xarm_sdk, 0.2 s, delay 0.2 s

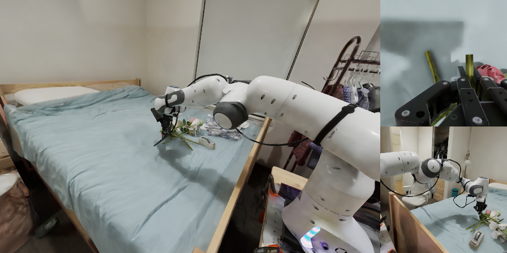R 821 -178 58, 21 0 -98, 89 -41 19, 11. Camera 192 477 537, 48 -77 -42, -82 -57 10
arm.set_servo_cartesian([821.5, -177.7, 57.6, 168.9, -5.1, 66.2])
arm.set_gripper_position(108)

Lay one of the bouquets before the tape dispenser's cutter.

arm.set_servo_cartesian([829.2, -175.8, 64.2, 167.8, -5.3, 66.5])
arm.set_gripper_position(0)
